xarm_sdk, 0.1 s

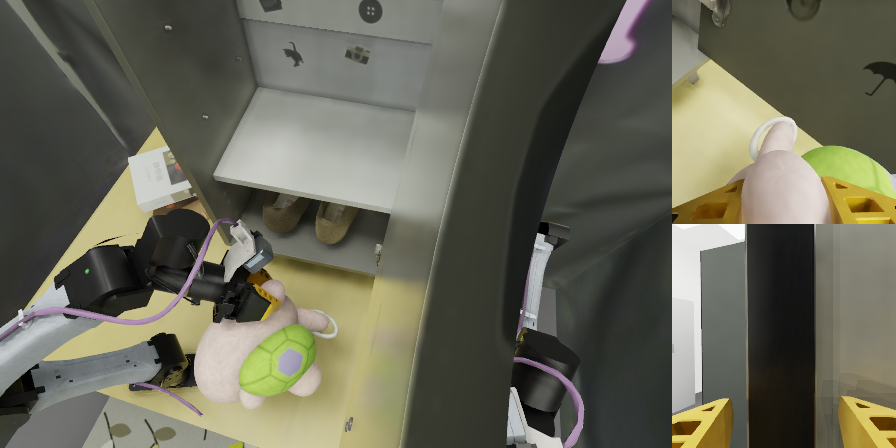R -158 -93 485, -3 91 42, 100 3 1, 49. L 56 54 312, -8 -83 -55, -88 -20 43, 31. Camera -153 -39 889, 50 -3 -86, -7 -100 0
right.set_servo_cartesian([-157.6, -93.5, 484.6, 2.0, -65.4, -90.2])
right.set_gripper_position(452)
left.set_servo_cartesian([55.5, 53.6, 311.7, 142.4, -45.6, -48.3])
left.set_gripper_position(281)

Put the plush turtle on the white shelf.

right.set_servo_cartesian([-157.5, -93.3, 484.6, 2.0, -65.4, -90.2])
right.set_gripper_position(453)
left.set_servo_cartesian([92.3, 65.1, 369.6, 140.9, -46.4, -33.3])
left.set_gripper_position(0)
